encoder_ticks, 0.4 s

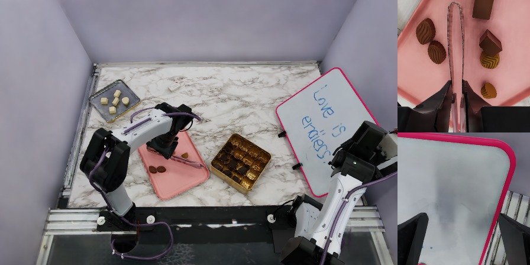R joints -35 40 47 -42 31 21, 138 -490 219, 28 -82 -50, -95 -32 0, 88. L joints -37 98 70 -72 -18 -105, 230 164 77, 4 34 -94, 93 -36 -9, 13. Camera -176 45 953, 50 0 -87, -1 -100 0
1653,2505,2578,1574,2404,2283,88,1632,3157,2848,1225,1846,849,13

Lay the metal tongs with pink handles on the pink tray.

1653,2505,2578,1574,2404,2283,88,1633,3172,2796,1303,1844,849,0
